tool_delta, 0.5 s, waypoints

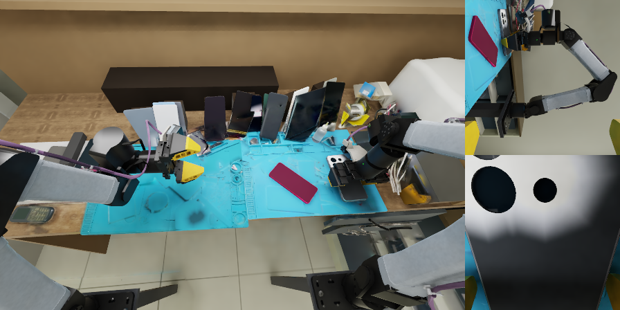R 397 551 250, 0 100 -3, 100 0 7, 92. L -72 410 240, 100 0 6, 0 -100 2, 92. Camera 565, 3 85 53, 100 -4 0

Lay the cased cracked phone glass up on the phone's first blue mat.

R504502499500502500494 L500500500500500500501
